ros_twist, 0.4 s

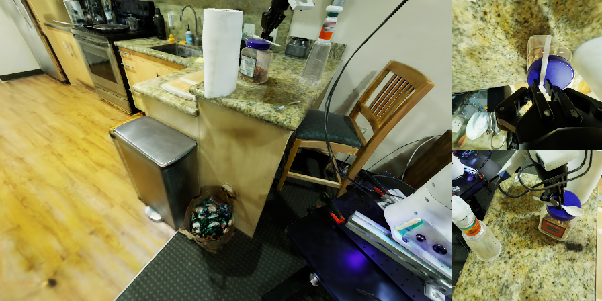R 800 29 198, 37 10 -92, -26 97 0, 23. Camera 33 632 319, 66 -38 -65, -46 -89 6

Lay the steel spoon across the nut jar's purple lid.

twist: {linear: {x: -0.049, y: 0.006, z: 0.044}, angular: {x: -0.02, y: 0.01, z: 0.34}}
gripper: {position: 0.022}
